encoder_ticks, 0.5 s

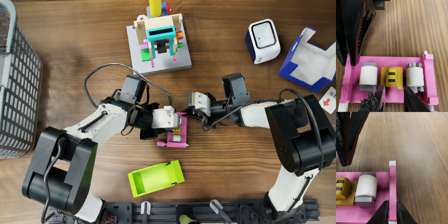R joints 16 114 43 12 -54 -53, 303 -21 21, 7 86 -50, 100 -8 -1, 9. L joints -20 100 47 -24 42 67, 251 35 50, -7 -70 -71, -100 7 2, 18. Camera 44 41 903, 29 0 -96, -2 -100 0
2233,3346,2541,2180,1431,1445,9,1815,3188,2584,1780,2528,2808,18

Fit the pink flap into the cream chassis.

2233,3346,2541,2180,1431,1445,0,1826,3164,2591,1766,2531,2803,19
